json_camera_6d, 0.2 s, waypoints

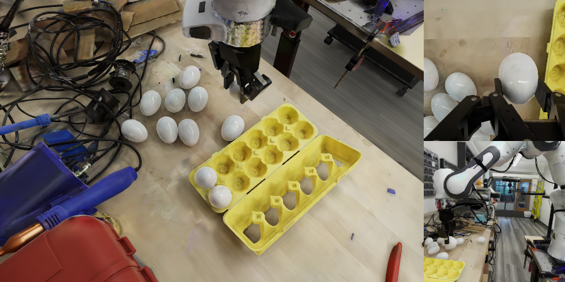R 51 -102 609, 3 42 91, 65 68 -34, 43. Camera 603, 0 -46 -89
{"arm": {"position": [0.051, -0.102, 0.609], "rotation": [0.760, -0.599, 0.251, 0.649, 0.681, -0.340], "gripper": 0.043}}

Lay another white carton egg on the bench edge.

{"arm": {"position": [0.051, -0.127, 0.622], "rotation": [0.744, -0.653, 0.141, 0.655, 0.672, -0.345], "gripper": 0.003}}
